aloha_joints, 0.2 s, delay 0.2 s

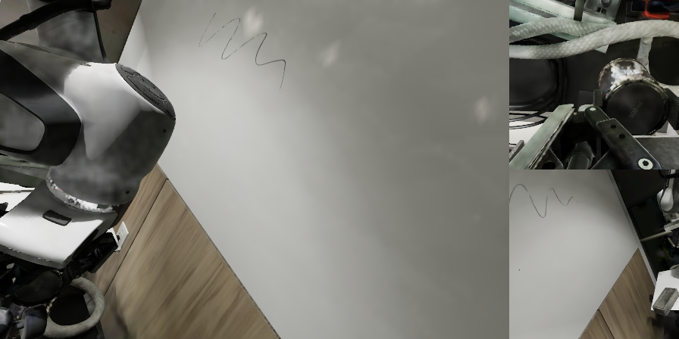R joints -26 -10 -17 -166 -6 151 50, 247 -214 121, -6 6 -100, 100 5 -5, 58. Camera 151 -461 509, 84 49 -25, 54 -65 54
[-0.454, -0.173, -0.293, -2.890, -0.109, 2.644, 0.876, 0.65]

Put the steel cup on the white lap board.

[-0.273, 0.073, -0.300, -2.488, 0.347, 2.085, 0.479, 0.20]
